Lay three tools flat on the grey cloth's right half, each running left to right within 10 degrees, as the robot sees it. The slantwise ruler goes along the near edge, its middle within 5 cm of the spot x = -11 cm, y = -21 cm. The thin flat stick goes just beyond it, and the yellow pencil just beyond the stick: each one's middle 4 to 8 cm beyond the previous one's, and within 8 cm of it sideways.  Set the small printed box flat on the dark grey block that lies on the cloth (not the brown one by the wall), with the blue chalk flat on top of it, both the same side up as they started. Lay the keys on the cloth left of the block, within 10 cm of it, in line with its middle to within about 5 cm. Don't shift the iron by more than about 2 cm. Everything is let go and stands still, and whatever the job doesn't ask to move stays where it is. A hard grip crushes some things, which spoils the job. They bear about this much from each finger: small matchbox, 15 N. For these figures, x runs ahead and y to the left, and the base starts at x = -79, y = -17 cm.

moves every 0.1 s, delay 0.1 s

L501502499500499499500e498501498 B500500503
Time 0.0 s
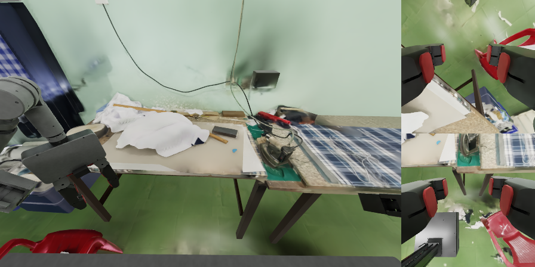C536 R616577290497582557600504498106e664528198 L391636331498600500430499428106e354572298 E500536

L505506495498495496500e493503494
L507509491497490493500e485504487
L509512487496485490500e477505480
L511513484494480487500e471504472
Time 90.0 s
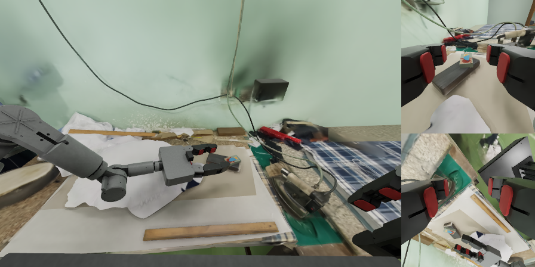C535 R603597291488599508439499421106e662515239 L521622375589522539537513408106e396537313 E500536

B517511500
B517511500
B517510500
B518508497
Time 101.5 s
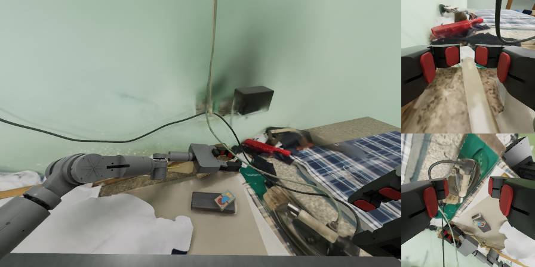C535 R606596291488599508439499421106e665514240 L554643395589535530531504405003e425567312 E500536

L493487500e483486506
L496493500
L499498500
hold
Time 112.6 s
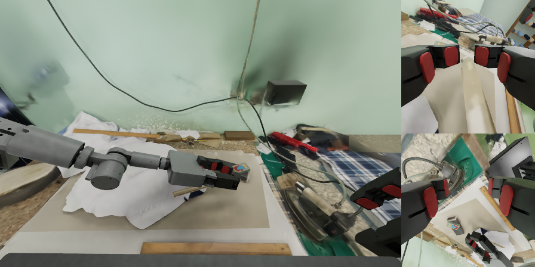C536 R607597289488599508438499421106e665517237 L548627331593536504510484402003e392542310 E500536

L542533413521527498498e563509506
L527525425516522498498e549508501
L514515453509514498498e530506499
L505505482504506499498e512503499
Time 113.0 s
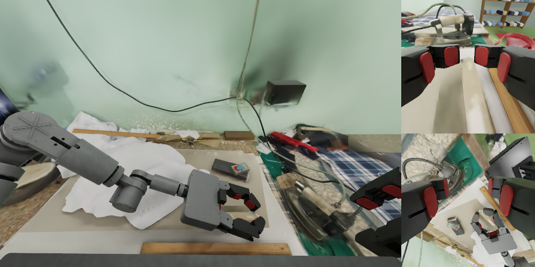C536 R607597289488599508438499421106e665517237 L558636305593535485483504402003e409544312 E500536

L501501497
hold
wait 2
L500504499499499499498
L500508498497499499498
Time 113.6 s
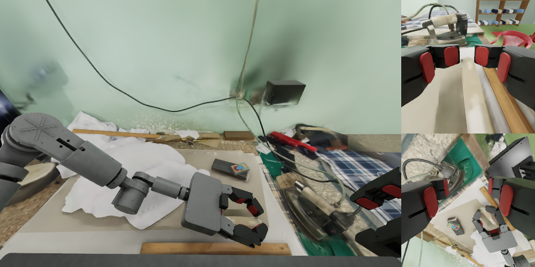C536 R607597289488599508439499421106e665517237 L558636305593534485483505402003e411546312 E500536

L500509498497499499498
L500507498498500499498
L500506498498500499498
L501506499498499499498
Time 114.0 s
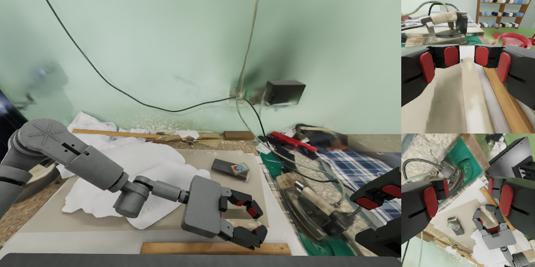C536 R607597289488599508439499421106e665517237 L558639304593532485484501401003e411550313 E500536

L501506499
L500505499499500499498
L500503499
L500503499
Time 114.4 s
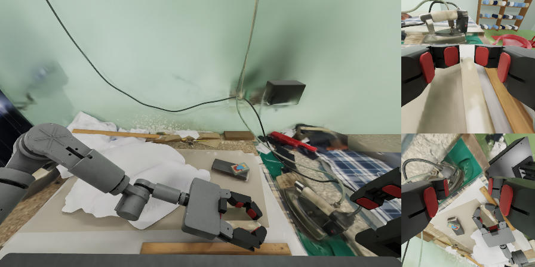C536 R607597289488599508439499421106e665517237 L558641304594531485484500401003e411553313 E500536

L500503500
L500503500
L500504500
L500504500
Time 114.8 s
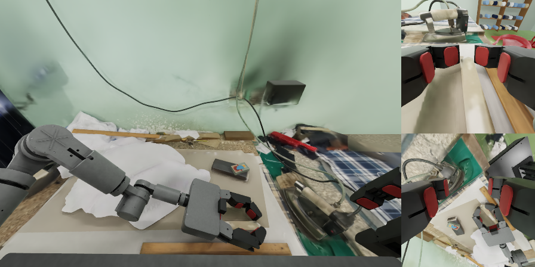C536 R607597289488599508439499421106e665517237 L558642304594531485484500401003e411554314 E500536

L500503500
L500502499
L500503500
L500503500
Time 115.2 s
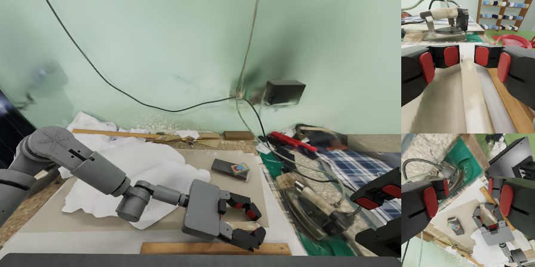C536 R607597289488599508439499421106e665517237 L558643304594531485484499401003e412555314 E500536

L500503500
L500503500
L500503500
L500502499
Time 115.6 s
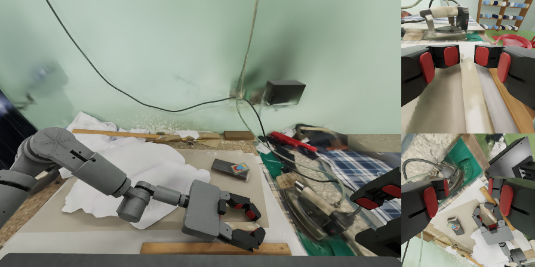C536 R607597289488599508439499421106e665517237 L558644304594531485484499401003e412556314 E500536

L500502499
L500503500
hold
hold
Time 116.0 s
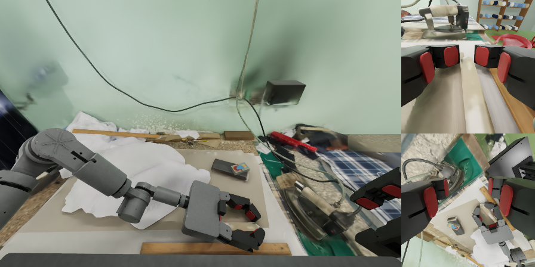C536 R607597289488599508439499421106e665517237 L558645304594531485485499401003e412556314 E500536

hold
hold
L500499500500500500540
L500497500500500500540
L500496501500500500540
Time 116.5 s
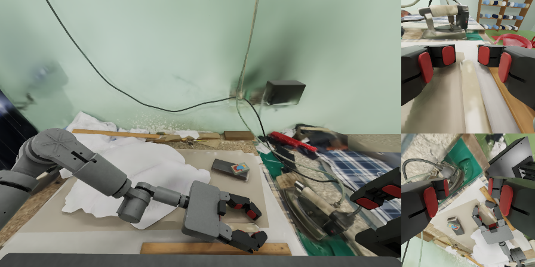C536 R607597289488599508439499421106e665517237 L558644304594531485484499401049e412556314 E500536

L500495500500500500529
L500493500500500500520
L500493500
L500490500500499500540
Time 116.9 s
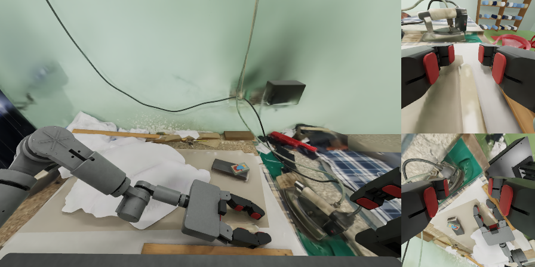C536 R607597289488599508439499421106e665517237 L558641303594531485484499401088e411553313 E500536

L500487500500499500530
L500492501500500500512
L500493501
L500489501
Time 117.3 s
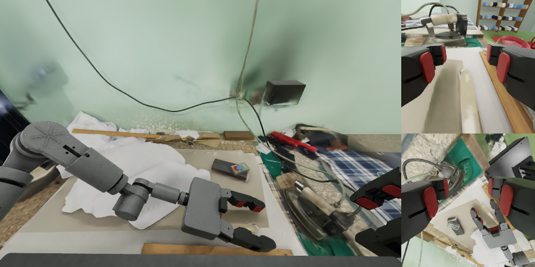C536 R607597289488599508439499421106e665517237 L558638303594531485484499401106e410550313 E500536

L500487500
L500487500
L500493501
hold
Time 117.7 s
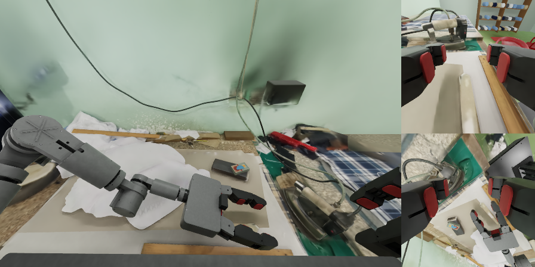C536 R607597289488599508439499421106e665517237 L558632303594531485484500401106e409547313 E500536

hold
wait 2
L495499506501500500500e497499500
L483495524505499498500e487495500
L466488545510498497500e476490500
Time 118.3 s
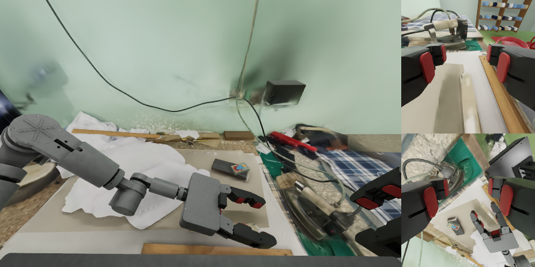C536 R607597289488599508439499421106e665517237 L555632307594530486485502401106e405545312 E500536

L448480557514497496500e464484497
L432472560516497494500e455481494
L418464555516498493500e447480490
L408460540515499493500e442481484
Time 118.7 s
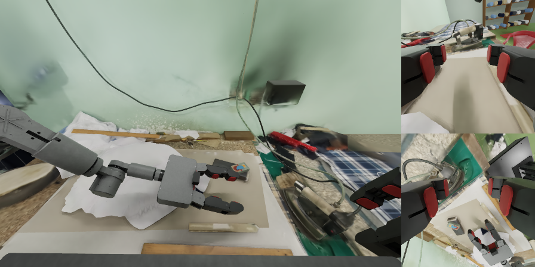C536 R607597289488599508439499421106e665517237 L527621332597525496490524403106e388538310 E500536

L403458522513499493500e439483478
L405452501510500490500e438487472
L409449482507501487500e439494468
L420448469504501486500e444500466
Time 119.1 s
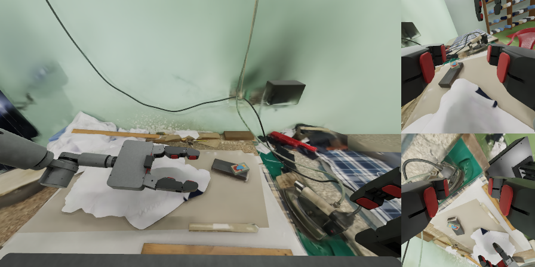C536 R607597289488599508439499421106e665517237 L487602335599511500495540408106e364533300 E500536

L430448459502501485500e450503465
L442451457501502484500e458508468
L454457460500502485500e467512474
L467467468500502488500e477510480
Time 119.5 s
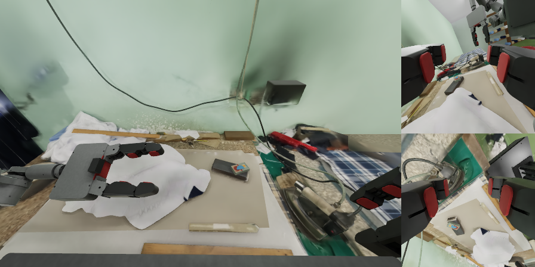C536 R607597289488599508439499421106e665517237 L461582319599489498502541409106e346535288 E500536

L483481481500501493500e487507489
L494493493e495503495
hold
hold
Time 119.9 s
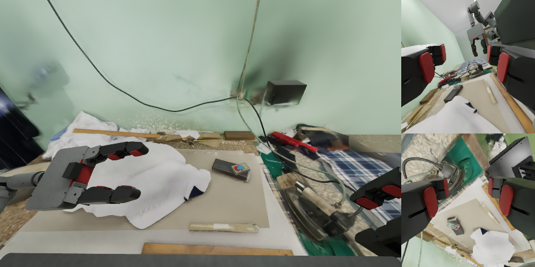C536 R607597289488599508439499421106e665517237 L457577314598483497504540409106e342537285 E500536

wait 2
B504501497
B508503494
B513505492
B516507490
B518508489
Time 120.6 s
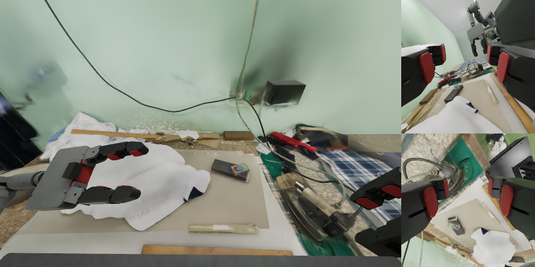C536 R607597290488599508438499422106e665517238 L457577316598483496503540409106e341537287 E500536

B518508489
B518508488
B518508488
B518508488
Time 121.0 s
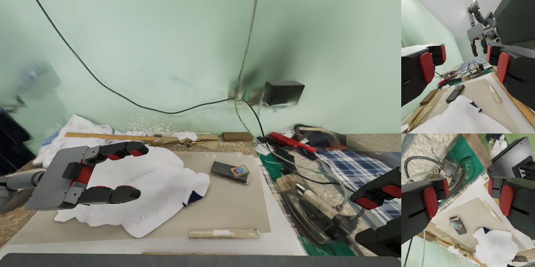C536 R604597288488599508437499422106e661517236 L454577316598483495503540409106e339536288 E500536

B518508488
B518508488
B518508488
B518508489
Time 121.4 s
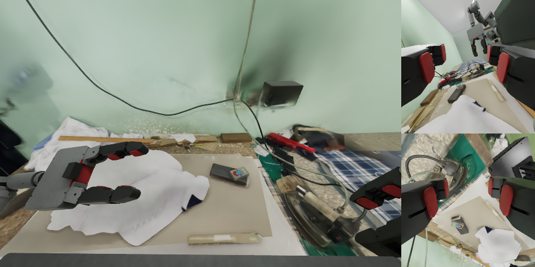C535 R601595292488599508438499422106e658515240 L451575318598483496503540409106e335535289 E500536

B518508488
B518508489
B518508488
B518508488
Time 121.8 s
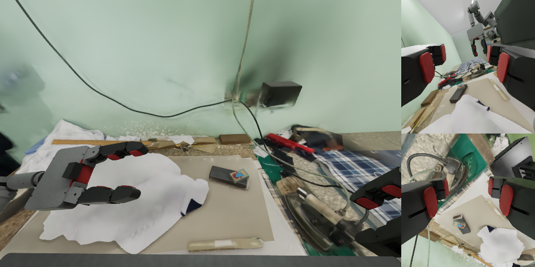C535 R603596293488599508438499422106e661516241 L453576319598483496503540409106e338536290 E500536

B519508488
B518508488
B518508488
B518508488
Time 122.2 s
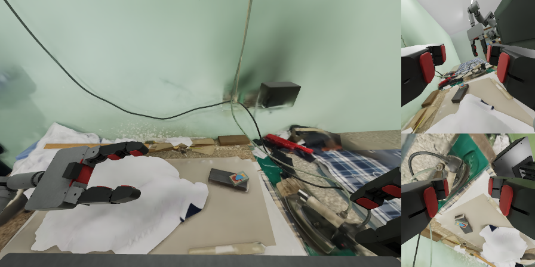C535 R605596293488599508438499421106e663516241 L455576318598483496504540409106e340536289 E500536

B518508489
B518508489
B518509488
B518509488
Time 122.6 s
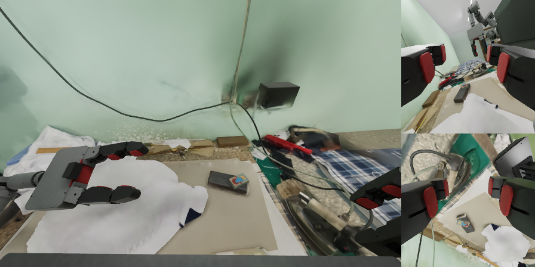C534 R605593292488599508438499421106e663513240 L455573317598483497504540409106e339533287 E500536

B518509488
B518508488
B518508489
B518508489
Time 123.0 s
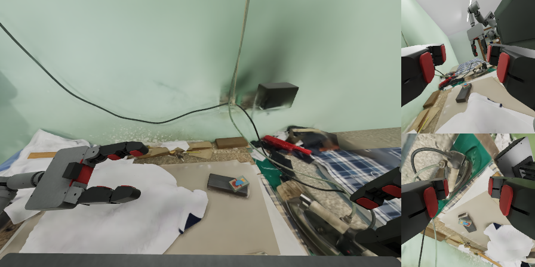C535 R605595292488599508439499421106e663515240 L454575315598483498505540409106e339535284 E500536

B518508488
B518508488
B518508488
B518508488
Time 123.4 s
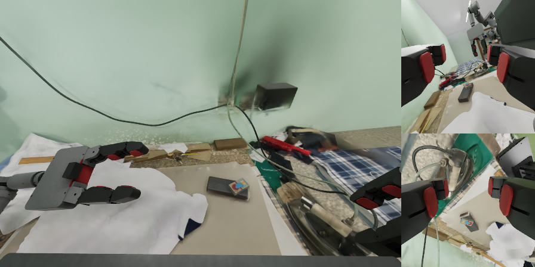C535 R607591288488599508438499422106e664511236 L457571314598483496503540409106e341530285 E500536

B518508488
B518508488
B518508488
B518508489
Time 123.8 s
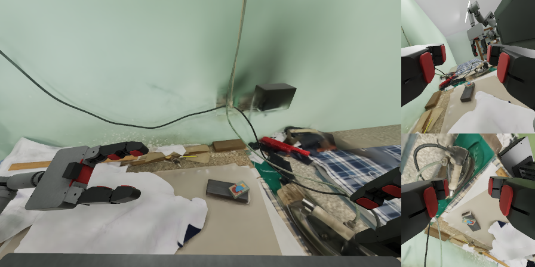C535 R607595291488599508439499421106e666514240 L457574315598483497505540409106e342534284 E500536

B518509489
B518509488
B518509488
B518508488
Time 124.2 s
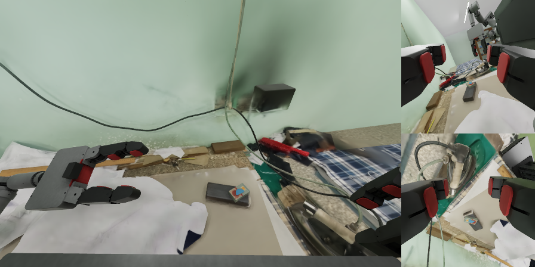C536 R604597289488599508438499422106e661517237 L454577315598483496503540409106e338537286 E500536

B518508488
B514506492
B509504495
B505503497
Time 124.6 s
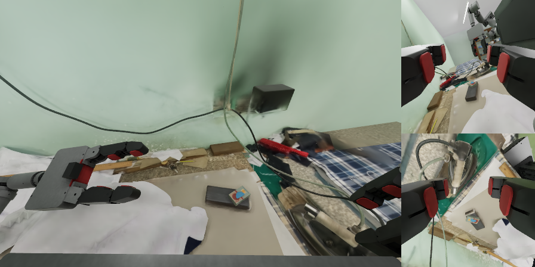C535 R605594291488599508438499421106e663514239 L455574316598483497504540409106e340534286 E500536

hold
hold
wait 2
R496503498498500501500e500500502
R483510492494502505500e500501506
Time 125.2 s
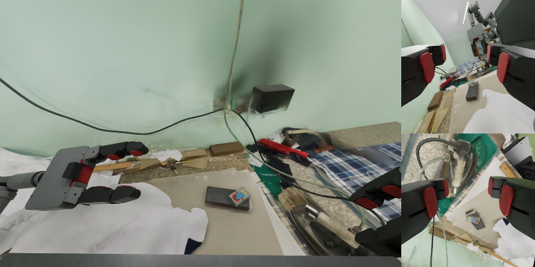C535 R604595290487599506439497421106e663514240 L455574315598483497504540409106e340534285 E500536

R466517483488504510500e501503510
R449521474483507515500e502504514
R436520467478511518500e502506518
R426513466473515520500e502507521
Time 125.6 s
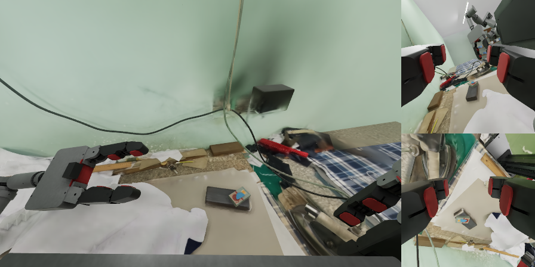C535 R581602279464592483434462435106e664516246 L455574315598483497504540409106e340534285 E500536

R420504467469519521500e501508523
R417496474465524521500e502511524
R421489489464528519500e503513523
R427487503461532516500e503514522
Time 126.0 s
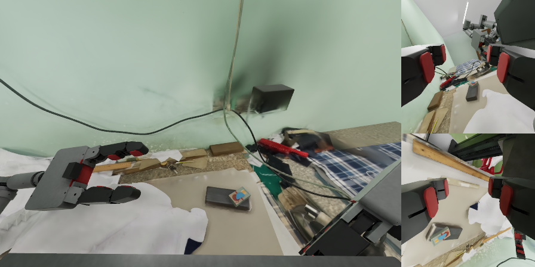C535 R551601271434566464436425481106e665520255 L455574315598483497504540409106e340534285 E500536

R437491519460534512500e502515521
R450501533461534508500e502516520
R465512543464533505500e502515517
R479523543466530502500e502515515
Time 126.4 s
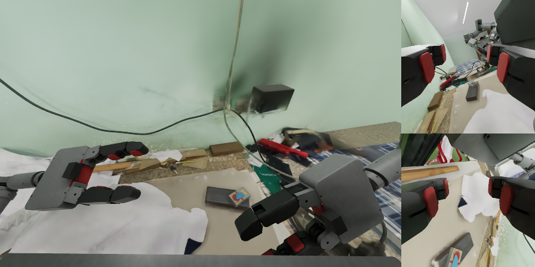C535 R528602285409535478459431560106e666526263 L455574315598483497504541409106e340534285 E500536

R489531540469527500500e501514513
R497535531474523498500e501511510
R502531522481516497500e501508506
R502520512489509498500e500506505
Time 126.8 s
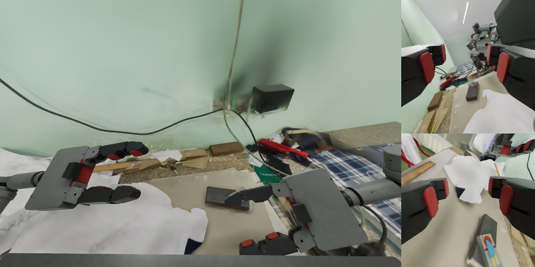C535 R527615296406532494480457588106e666530267 L455574315598483497504541409106e340534285 E500536

R501508504495504500500e500503502
hold
hold
hold
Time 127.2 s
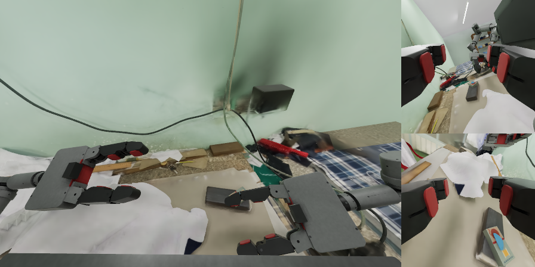C535 R527616297405532495482459589106e666531268 L455574315598483497504541409106e340534285 E500536

hold
R499500502e499499501
R497499506499501500500e496498505
R494498513498503500500e493497510
R490498520497504501500e490496516
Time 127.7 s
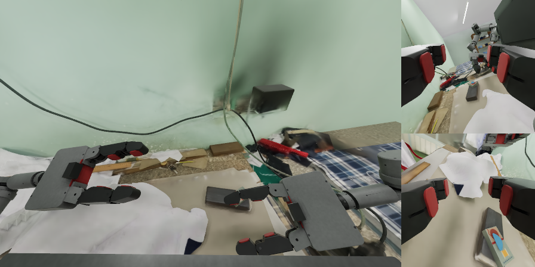C535 R525615299405532496483461590106e664530270 L455574315598483497504541409106e340534285 E500536

R487498526496505501500e486497521
R483499532494506501500e482496525
R481499537494507502500e479496528
R478501541494508501500e475497530
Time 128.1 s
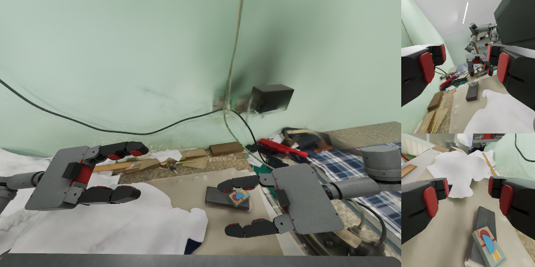C535 R519614313404530503492467594106e657528280 L455574315598483497504541409106e340534285 E500536

R475503544494509501500e472497530
R472506547494510501500e468500532
R469507548494510501500e466502531
R466511547493510500500e462504531
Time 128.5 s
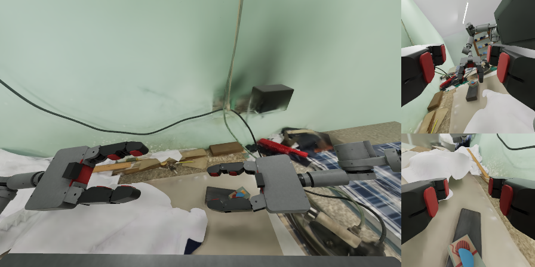C535 R508616333405529514506475597106e645528293 L455574315598483497504541409106e340534285 E500536

R465512544493509500500e461506529
R463514543494509501500e458509527
R462516539494509501500e457511525
R461517534493509500500e458512521
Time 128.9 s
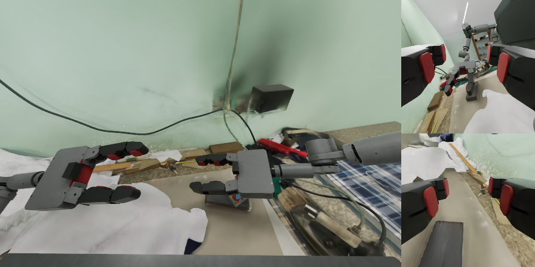C535 R492621351408530524520484597106e628531304 L455574315598483497504541409106e340534285 E500536

R461517530494509500500e459512517
R461517525494508501500e459513515
R462516519494507501500e461514512
R465514514494506501500e465512508
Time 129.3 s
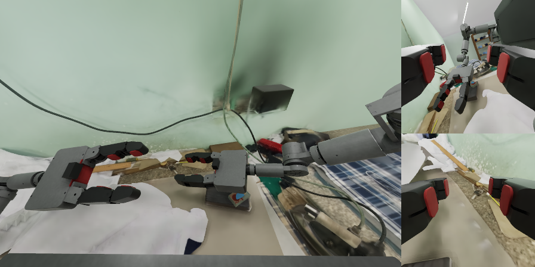C535 R475629363411532532532494594106e610537311 L455574315598483497504541409106e340534285 E500536

R470513509495505501500e471511506
R473511506496504501500e474510504
R478510504496503500500e479508502
R484507503497502500500e485506501
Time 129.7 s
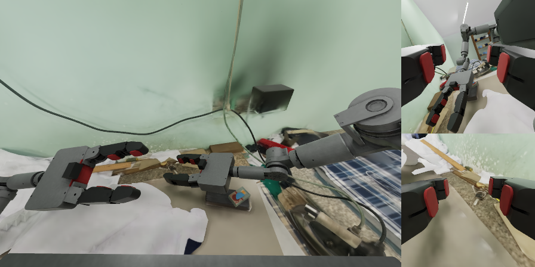C535 R465633366413534535537499593106e601540313 L455574315598483497504541409106e340534285 E500536

R491505501e491504501
R496502500e496502500
hold
hold
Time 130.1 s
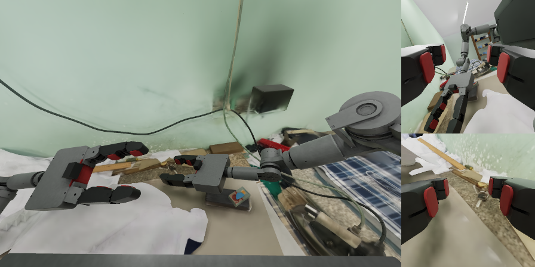C535 R463634366413534535538500593106e598542313 L455574315598483497504541409106e340534285 E500536

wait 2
R502506501499501502500
R503511503498501505500
R504515503497500505500
R504513502498500504500
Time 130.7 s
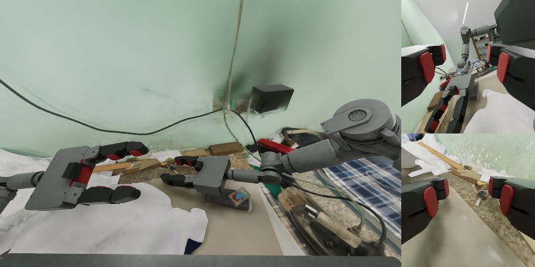C535 R464638367412530535538505592106e599548314 L455574315598483497504541409106e340534285 E500536

R501512501499500504500e507526503
R499512502499500505500
R499509501499500503500
R496507500
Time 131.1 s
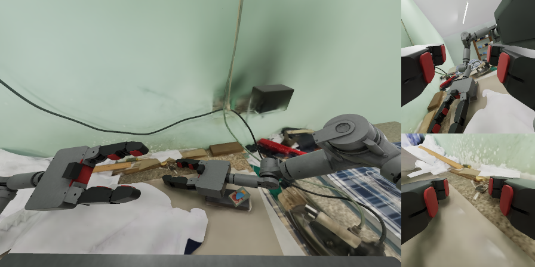C535 R464642368410526535538508592106e600556315 L455574315598483497504541409106e340534285 E500536

R494507503
R496505502
R495503501
R493503501e501508500
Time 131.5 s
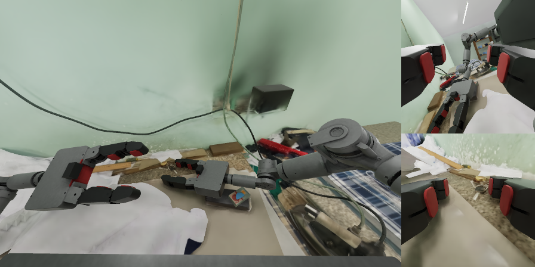C535 R461642369410525535538507592106e599559315 L455574315598483497504541409106e340534285 E500536

R493503501e501509500
R496502501
R497502498
R497502496
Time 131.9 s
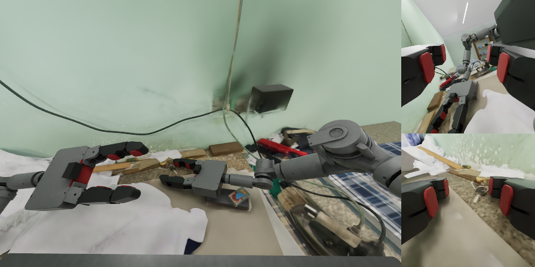C535 R460642370410525536538506592106e599561315 L455574315598483497504541409106e340534285 E500536

R497501496
R497501496
R498502497
R498502497e505506500
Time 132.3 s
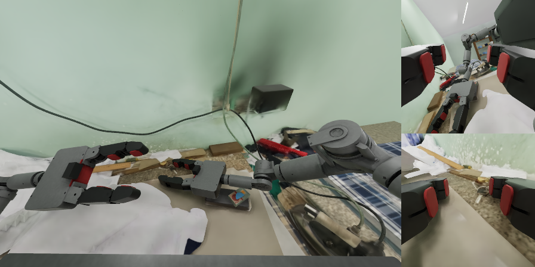C535 R459642369410525536538506592106e599561315 L455574315598483497504541409106e340534285 E500536

R498501496e506507500
R499501496
R499502497
R499502497
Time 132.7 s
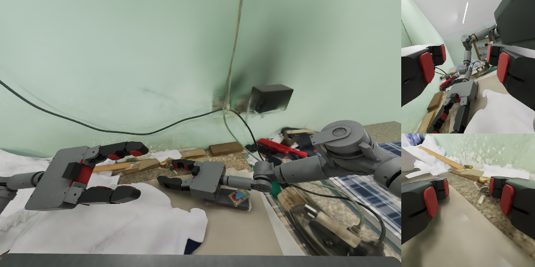C535 R458642368410525536538506592106e601563315 L455574315598483497504541409106e340534285 E500536

R499502497
R498501497
R498501498
R499502498
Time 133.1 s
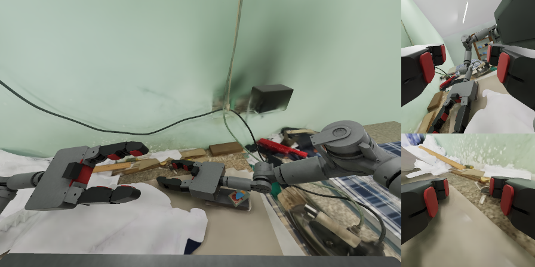C535 R457642367410525536538506592106e601563315 L455574315598483497504541409106e340534285 E500536

R500502500
R500501501
R500501501e503504500
R500502502e504505500
